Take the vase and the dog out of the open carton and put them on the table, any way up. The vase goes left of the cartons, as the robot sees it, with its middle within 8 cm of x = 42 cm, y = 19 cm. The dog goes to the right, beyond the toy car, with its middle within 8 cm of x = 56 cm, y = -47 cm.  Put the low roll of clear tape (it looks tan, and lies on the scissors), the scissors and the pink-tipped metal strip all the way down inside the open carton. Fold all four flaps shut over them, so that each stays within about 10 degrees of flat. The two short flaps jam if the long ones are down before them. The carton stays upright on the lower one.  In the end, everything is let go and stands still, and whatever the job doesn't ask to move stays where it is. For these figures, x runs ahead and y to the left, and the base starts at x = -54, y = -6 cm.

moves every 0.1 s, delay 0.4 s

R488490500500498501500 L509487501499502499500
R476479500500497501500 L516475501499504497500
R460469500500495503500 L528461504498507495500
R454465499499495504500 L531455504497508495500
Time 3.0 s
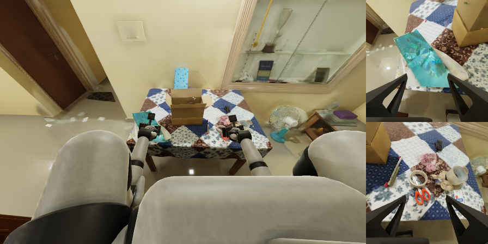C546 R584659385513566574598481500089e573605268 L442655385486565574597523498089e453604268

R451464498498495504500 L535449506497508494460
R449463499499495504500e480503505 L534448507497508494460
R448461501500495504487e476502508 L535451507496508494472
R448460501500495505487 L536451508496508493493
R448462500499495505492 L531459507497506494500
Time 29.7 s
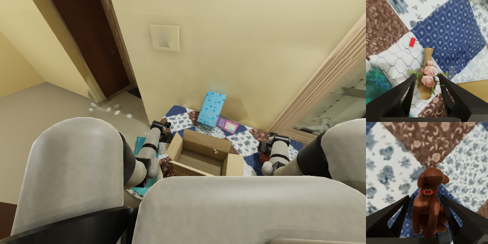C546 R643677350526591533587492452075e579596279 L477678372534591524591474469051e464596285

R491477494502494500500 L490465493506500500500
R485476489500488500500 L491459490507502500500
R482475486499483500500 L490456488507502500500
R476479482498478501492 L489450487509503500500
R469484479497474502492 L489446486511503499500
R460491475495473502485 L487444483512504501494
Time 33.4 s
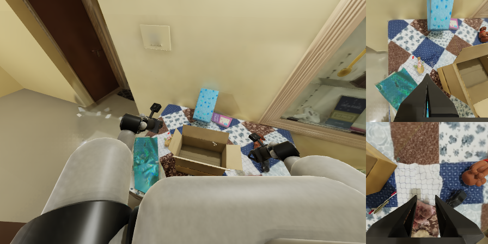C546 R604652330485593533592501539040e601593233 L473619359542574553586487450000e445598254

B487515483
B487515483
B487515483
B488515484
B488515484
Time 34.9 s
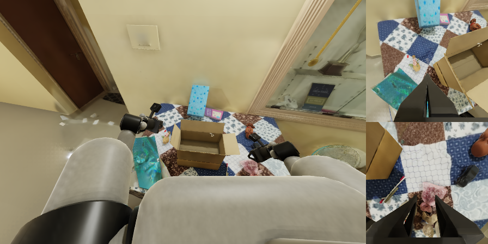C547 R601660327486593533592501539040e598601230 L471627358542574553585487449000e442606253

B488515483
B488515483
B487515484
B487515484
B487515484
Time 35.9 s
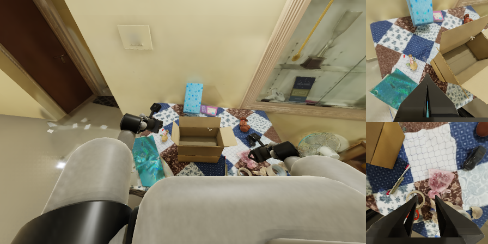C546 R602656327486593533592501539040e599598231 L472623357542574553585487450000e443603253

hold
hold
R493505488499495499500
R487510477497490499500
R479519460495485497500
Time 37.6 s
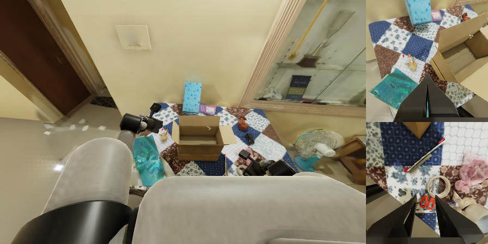C546 R590665315483596520577500564040e604591225 L472623364541574554586487451000e444602259

hold
R501507500497499498500
R501515501494498496500
R504524504493497494500
R507529507495497493500
R505527506497499495500
R504522507499500497500
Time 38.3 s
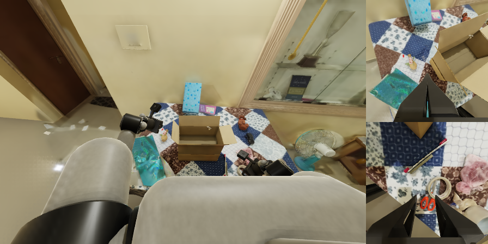C546 R588667315484597518575500566040e604591227 L472623364541574554586487451000e444602259

R500516507
R499512505
R500505504500500500495
R500501503500500500495
R501499503500500500490
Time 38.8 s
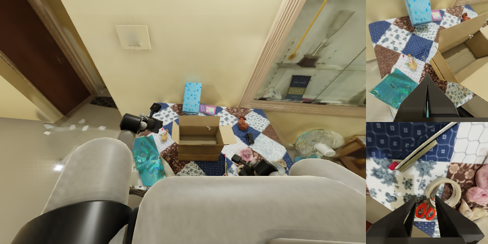C546 R590681316492599509573500569040e605593237 L472623364541574554586487451000e444602259

R501500501500501500490
R500500500500501500490
R500501500500501500490
R500500500500500500490
R501500499499500500490
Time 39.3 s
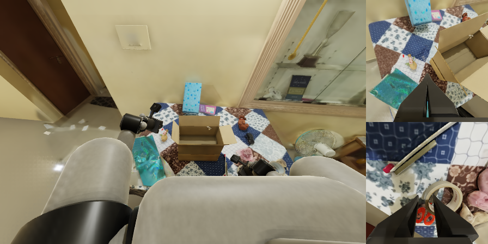C546 R590683317492599510573499569029e604594239 L472623364541574554586488451000e444602259

R500500499500500500492
R500500500500500500495
R501500500500500500495
R500500500500500500495
R503486503501501502495
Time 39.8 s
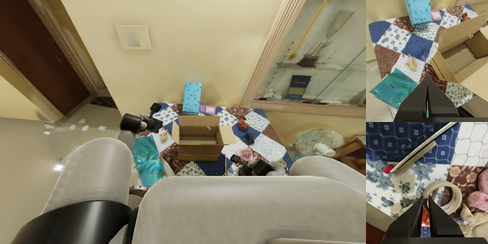C546 R590683317492599510573499569010e604594239 L472623364541574554586487451000e444602259

R506473506502501504505
R509458515504500508500
R511452521505499512500
R509450527507498515500
R504452530507497517500
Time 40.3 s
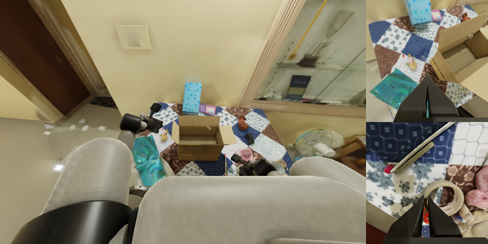C546 R591680318490599511574500568009e605593238 L472623364541574554586488451000e444602259

R499452533507496516500
R496450538507495514500
R491447541508493512500
R485447541507491510500
R475449537506488507500e513483533
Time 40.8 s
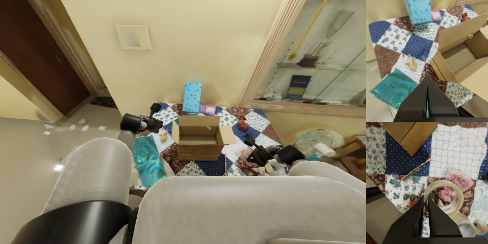C546 R595655331467592521571509570009e609588237 L472623364541574554586488451000e444602259

R467451534506484505500
R459457526506480502500
R454459524507478499500
R449474516506476497500
R447483513506476495500
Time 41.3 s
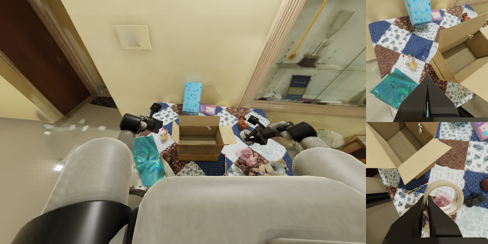C546 R588631350448582523558513581009e613584250 L472623364541574554586488451000e444602259

R446499506505477494500
R447510503505479494500
R457515500503484495500
R468515499502489496500
R485506502502495498500
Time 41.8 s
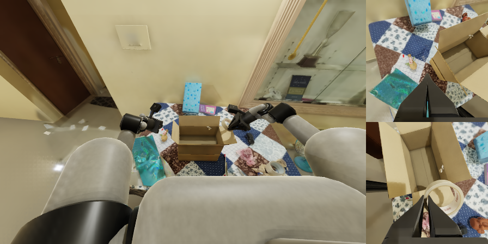C546 R561620357445583508520505598009e615575267 L472623364541574554586488451000e444602259

R494498502
R499497502
R499497502
R499497502
R499498501
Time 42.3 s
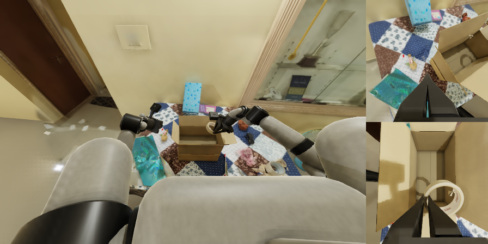C546 R545627356450587499500501600009e609577275 L472623364541574554586488451000e444602259

R499498501
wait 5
R500516499500500493500
R500532499500500486500
R497551497498500482500
R498561500499501479500
R498551503500501482500
R496538505500500488500
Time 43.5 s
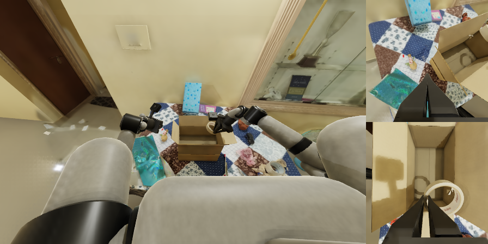C546 R546631356457590500499499600009e608577277 L472623364541574554586488451000e444602259

R499523507501500493500
R499515505501500495500
R499509500500500497522
R497502500501500500522
R501500500501501500514
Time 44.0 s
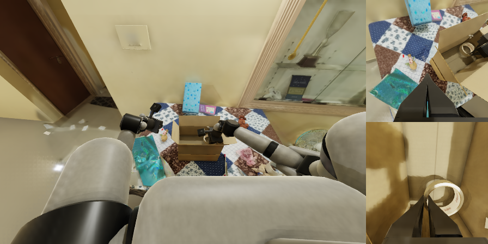C546 R546656356485599497499503600009e598582284 L472623364541574554586488451000e444602259

R502502499
R502502499
R502502498
R502502499
R501502499
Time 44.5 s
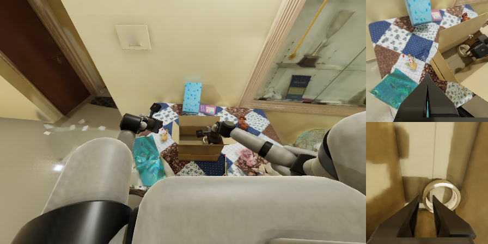C546 R545659357487599497499502600029e595583285 L472623364541574554586488451000e444602259

R500501499
hold
hold
hold
R501482500499500503500
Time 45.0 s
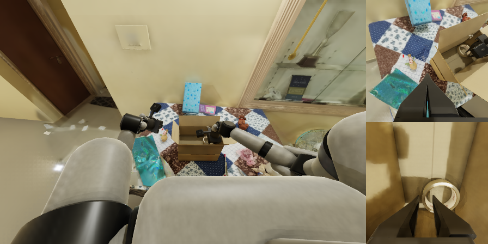C546 R545659357487599498500502600029e596583285 L472623364541574554586488451000e444602259

R501464500498500506500
R507447503499500514500
R512439506500500521500
R521450503500503522500
R522465497499506523500e524493475
R529477496500512522500e522497470
R539481500501518519500
R546489498501523514500
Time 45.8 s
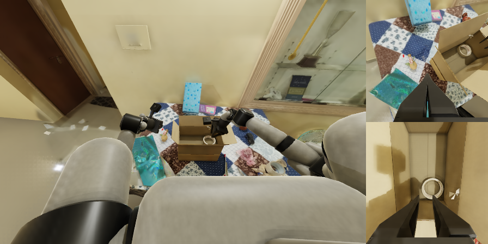C546 R546635360462593499501501600029e605578280 L472623364541574554586488451000e444602259

R547498494500526510500
R549512486498528505500
R549518482497529502500
R543527477495529501500
R540532477495529500500
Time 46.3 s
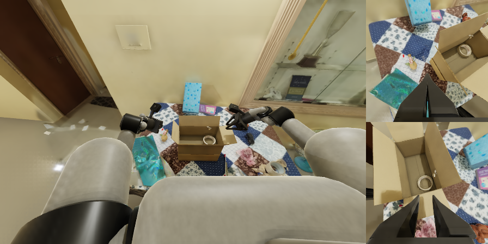C546 R566621362436574520532502595029e614579264 L472623364541574554586488451000e444602259

R530540475495529501507
R525547473495530501507
R508552471494529501500
R495553470493529500500
R474551470490527501500
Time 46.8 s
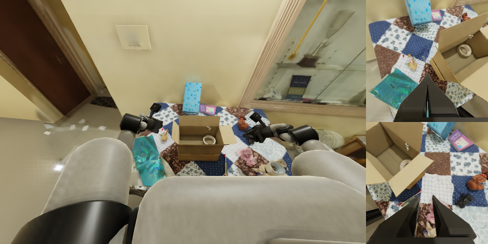C546 R592632354455576547576505564030e609588245 L472623364541574554586488451000e444602259

R465548470488526501500
R457540475488524502500
R454536476487523502500
R458528481489518503500e446513506
R465522485490515503500e455507507
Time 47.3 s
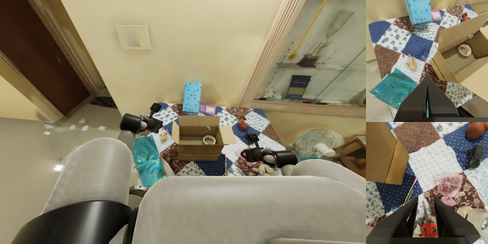C546 R591660338483584551598510516035e588604234 L472623364541574554586488451000e444602259

R483511492495508502500
R490503500499502502500
hold
R500499502
R501498502
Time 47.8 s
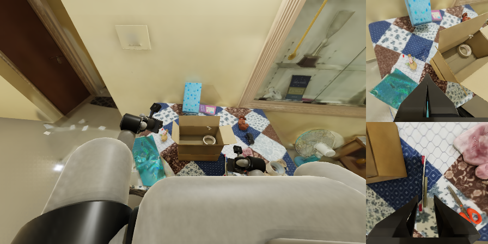C546 R573675327496593536598511482035e563612235 L472623364541574554586488451000e444602259

R501498502
hold
R501508503497501502500
R502517504493502503500
R502519506493502503500
R500515509497501502500
R500512507
R501510505
R500504504500501500465
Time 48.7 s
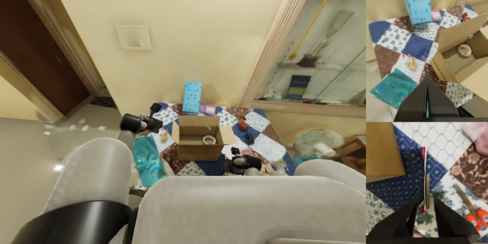C546 R572680327494595529597512479035e561613239 L472623364541574554586488451000e444602259

R499499504500501500465e493500504
R499498504501500501480
R499500501500500501489
R500500500500500500489
R501500500500501500489
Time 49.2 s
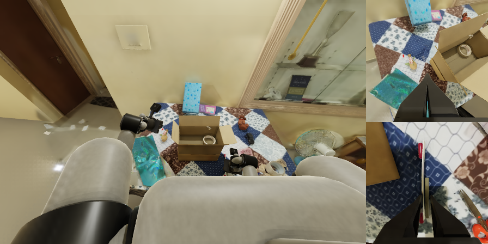C546 R572686329494596527597512478016e561613243 L472623364541574554586488451000e444602259

hold
hold
hold
hold
R509487502502498500490
R518474504504496499490
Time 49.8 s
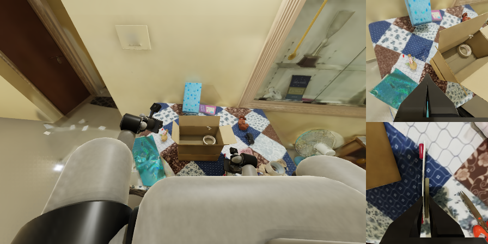C546 R572685330493596527597513477012e560613244 L472623364541574554586488451000e444602259

R532459513510490498490
R538453518514485498490
R542450523516481498490
R537449527516479499490
R528447530513478501490
R522443536511477502490
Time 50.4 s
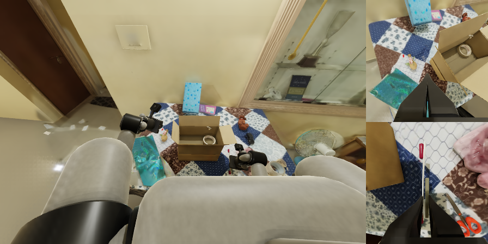C546 R580674333490593535598515487012e569611242 L472623364541574554586488451000e444602259

R509440539508476503490
R499440539504476502490
R481444535502474501490
R467446532502471499490
R454455522502470498490
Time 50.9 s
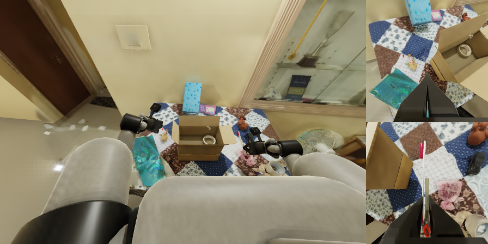C546 R594647348471582549595518527012e597599243 L472623364541574554586488451000e444602259

R449459517502470497490
R445474509501470496490e510460538
R445482505502471495490
R446493498501472494490
R443501495500473493490
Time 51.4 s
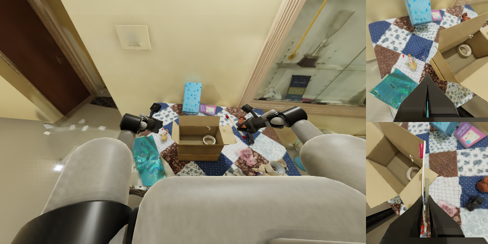C546 R578623361449580531571518568012e613580263 L472623364541574554586488451000e444602259

R439511490500473493490
R440516487500474493490
R453517488500480494490
R463515490500485495490
R482507497501492497490
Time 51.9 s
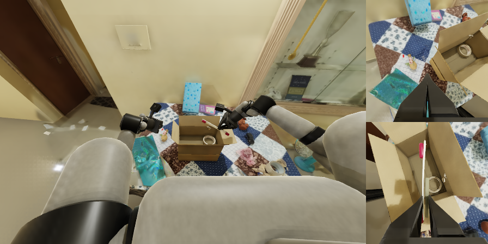C546 R548623358449586503530515594012e612568280 L472623364541574554586488451000e444602259

R493499500501497500490
R500497501
R501498501
hold
hold
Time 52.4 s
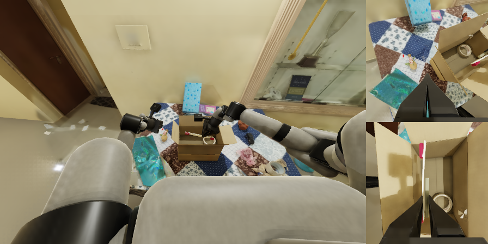C546 R530631353458590489505514599012e602569289 L472623364541574554586488451000e444602259

R498516499497497497490
R495532498494495494490
R490549494492494492490
R485556492491493492490
R488548495494494494490
R490535497496496496490
R493523497498497498490
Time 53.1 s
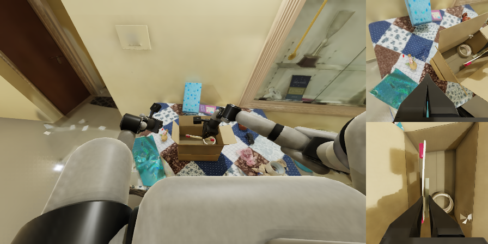C546 R531640353464592484502518598012e598571292 L472623364541574554586488451000e444602259

R493516496498498499490
R498510496499499499519
R497504497499499500519
R498501497500499500515
R498501498
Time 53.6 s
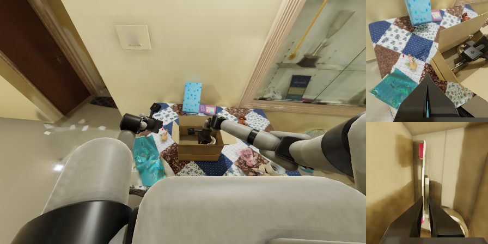C546 R528659352474593474498526597012e586577297 L472623364541574554586488451000e444602259

R499502497
R500502497
R499501498
hold
hold
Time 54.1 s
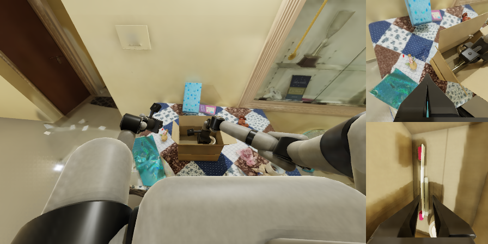C546 R527660352474593474498527596028e585577297 L472623364541574554586488451000e444602259

R502484502499503502500
R504467505499505504500
R510448512502513507500
R521438520505522508500
R532443519507527508500
R539454514507529508500
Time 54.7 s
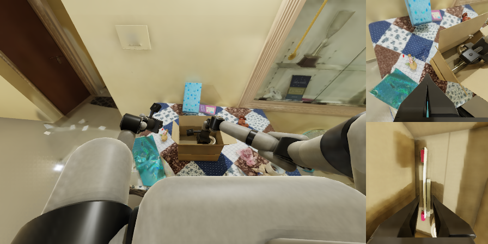C546 R526658351472592473498528596028e587577296 L472623364541574554586488451000e444602259

R550471507505528507500
R558479504503527506500
R563489499501524504500
R563496495500521503500
R563506488499518503500
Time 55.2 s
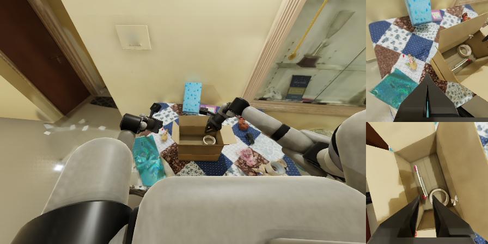C546 R537628361451587500534519592028e602574287 L472623364541574554586488451000e444602259

R563511483499516502500
R558522474499513500511
R553527469499511499511
R543537462498510498518
R536542459497508497514
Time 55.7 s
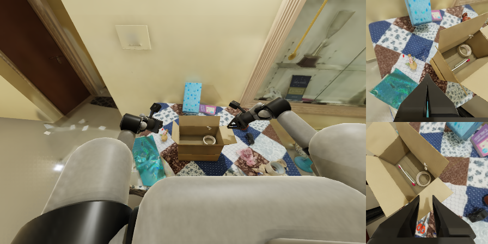C546 R570622362449583525566519572028e611580268 L472623364541574554586488451000e444602259

R524547457497507495512e495508459
R519550457496507493506e492508462
R507551455495507492500
R505550457496509490500
R499549457495510490500
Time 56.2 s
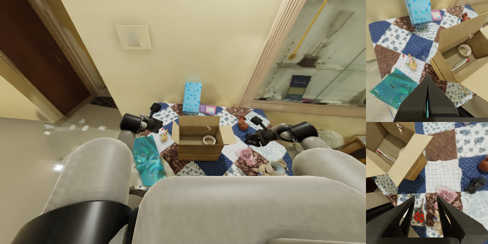C546 R595637346459585533580516557051e612586246 L472623364541574554586488451000e444602259

R496551455492511489500
R495540463493510491500
R497528473495509492500
R500512488498506495500
R499503498
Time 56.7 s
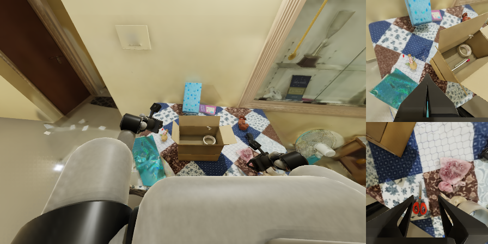C546 R599664324480593530590505544054e605592230 L472623364541574554586488451000e444602259

R502499502
R503498502
R503498502
R502499501
R502499501
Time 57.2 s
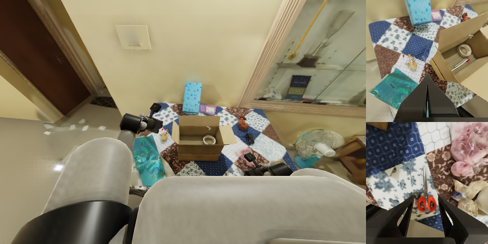C546 R597674314491596525594500534054e599596226 L472623364541574554586488451000e444602259

R501499501
R501499501
R501499501
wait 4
R498513501497496499490
R497526501493493497490
R496528502494494497486
R501520507498496498492
R501512507501498499490
R499508502501499500494
R497505500500499501467
R497503498499499501470
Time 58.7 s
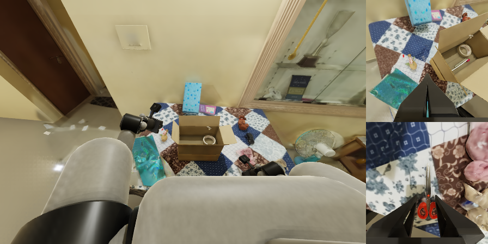C546 R596683314492598518592500540038e600596232 L472623364541574554586488451000e444602259

R498500500500499500485
R498501500500499500491
R497501499500499500491
R497501499500499501491
R499501499
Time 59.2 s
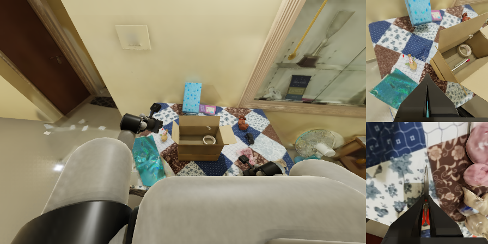C546 R597686316493598518591499540010e600597235 L472623364541574554586488451000e444602259

hold
hold
hold
R500486504501500501491
R501472508502500502491
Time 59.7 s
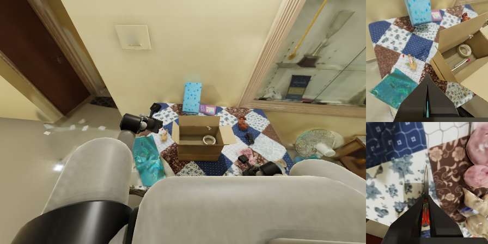C546 R597686316493598518591499541010e600597235 L472623364541574554586488451000e444602259

R504455519504499505491
R506448527506498508491
R506446534507498509491
R503449536506498511491
R499448540506498511491
R499446543507498509491
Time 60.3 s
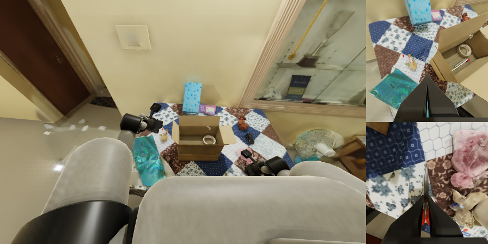C546 R597673322487596523591503541010e603594235 L472623364541574554586488451000e444602259

R492447542506496508491
R486448541505493507491
R477450538505490506491
R469452534505487504491
R459457529504483502491
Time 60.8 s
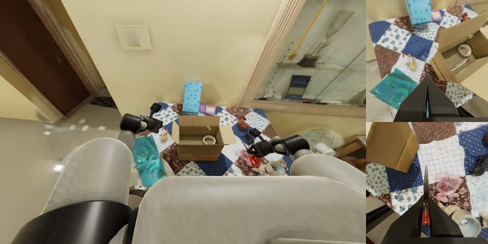C546 R596647341468589533587514547010e609589243 L472623364541574554586488451000e444602259

R454459526505481501491
R449468522505479499491
R447477519505478497491e502472537
R445488514505478496491e496477536
R447493513506479495491
